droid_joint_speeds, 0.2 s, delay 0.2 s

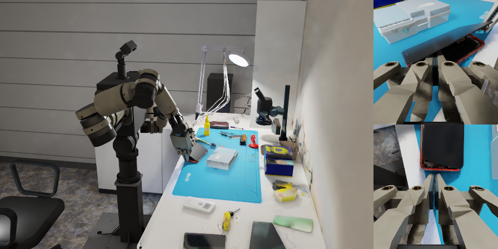R joints 24 75 116 99 -24 12 -54, 349 -167 29, 14 42 -90, 96 -30 1, 1. L joints -92 -111 163 -115 20 78 -11, 386 -31 24, 50 -69 -52, -81 -59 0, 0. Camera 518 -1775 800, -10 93 -34, 99 10 0

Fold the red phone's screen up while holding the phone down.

[-0.17, -0.07, 0.15, 0.01, -0.05, -0.14, -0.06, 1.00, 0.00, 0.00, 0.00, 0.00, 0.00, 0.00, 0.00, 1.00]
